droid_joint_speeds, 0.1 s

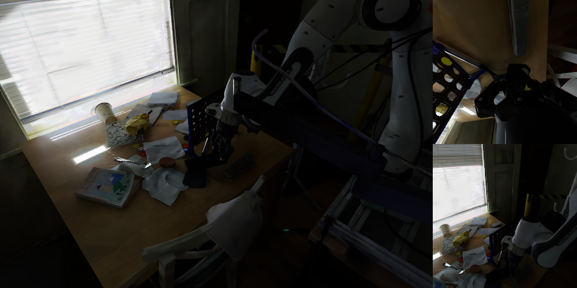R joints 4 22 27 -131 1 164 -38, 489 323 96, 10 25 -96, -91 41 1, 49. Camera -19 880 784, 52 -57 -63, -73 -68 1

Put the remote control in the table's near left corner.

[0.32, 0.19, -0.14, 0.27, -0.14, -0.02, 0.33, 0.91]
